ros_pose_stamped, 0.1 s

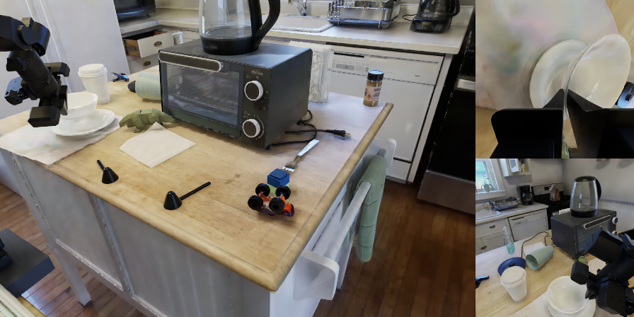R 349 259 80, 38 28 -88, 70 53 47, 1. Camera -68 -550 405, 71 46 -53, 52 -85 -4
pose: {position: {x: 0.3485, y: 0.2586, z: 0.0796}, orientation: {x: 0.431, y: 0.868, z: 0.218, w: 0.111}}
gripper: {position: 0.0009}

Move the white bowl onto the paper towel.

pose: {position: {x: 0.2868, y: 0.3241, z: 0.0798}, orientation: {x: 0.340, y: 0.908, z: 0.228, w: 0.087}}
gripper: {position: 0.0000}
